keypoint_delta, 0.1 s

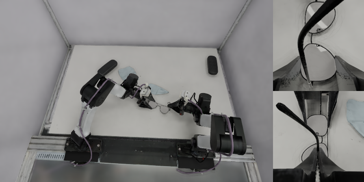R 176 880 405, -90 18 40, 41 3 91, 2. L 81 942 443, 88 23 -40, -41 0 -91, 49. Camera 960, -1 87 49, 100 2 0

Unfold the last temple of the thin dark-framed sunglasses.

R504503498502491507498491498 L497503501520503543483503466
